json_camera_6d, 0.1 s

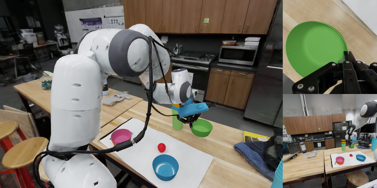R 278 179 851, 30 86 41, -95 28 12, 2. Camera 647, -4 -90 -43
{"arm": {"position": [0.278, 0.179, 0.851], "rotation": [0.010, 0.431, -0.902, -0.954, 0.276, 0.121], "gripper": 0.002}}

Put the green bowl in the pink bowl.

{"arm": {"position": [0.276, 0.171, 0.848], "rotation": [0.011, 0.431, -0.902, -0.954, 0.276, 0.120], "gripper": 0.000}}
